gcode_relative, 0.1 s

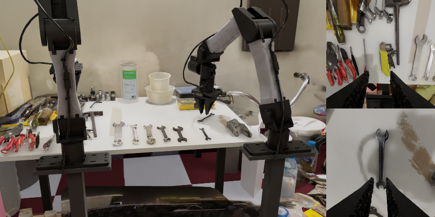R 335 -165 38, 5 3 -100, -68 -73 -5, 24. L 261 346 166, 20 0 -98, -1 -100 0, 40. Camera -845 166 456, 94 -13 -32, -14 -99 0

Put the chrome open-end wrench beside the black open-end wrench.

T1 G91 G1 X0.0 Y0.0 Z0.0 A0.0 B0.0 C0.0 S23.3
T2 G91 G1 X0.0 Y0.0 Z0.0 A0.0 B0.0 C0.0 S40.3
